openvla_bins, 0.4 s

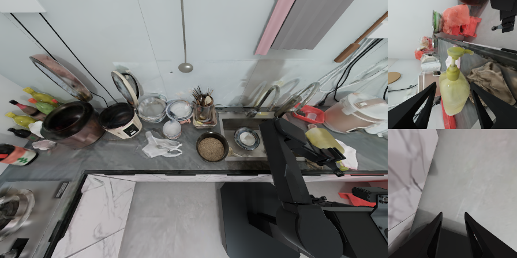R 1111 693 1059, 32 36 87, 34 82 -47, 43. L 815 172 638, 93 18 33, -37 60 71, 68. Base. Camera 756, -1 -50 -87

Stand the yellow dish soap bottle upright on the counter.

128 128 128 128 128 128 111 137 127 130 131 128 128 174 128 128 128
